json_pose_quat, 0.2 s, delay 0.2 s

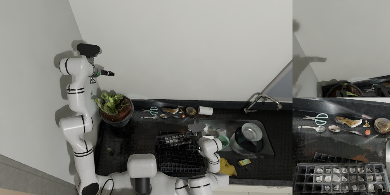R 331 -279 190, 43 13 -89, 22 -97 -3, 47. L 520 220 592, 61 -9 -79, -15 -99 0, 62. Camera -91 -10 1283, 56 2 -83, 3 -100 0
{"right": {"position": [0.331, -0.279, 0.190], "rotation": [0.040, -0.967, -0.107, -0.228], "gripper": 0.047}, "left": {"position": [0.520, 0.220, 0.592], "rotation": [0.024, 0.942, -0.073, 0.326], "gripper": 0.062}}

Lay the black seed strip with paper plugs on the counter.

{"right": {"position": [0.315, -0.273, 0.185], "rotation": [0.035, -0.975, -0.105, -0.190], "gripper": 0.046}}
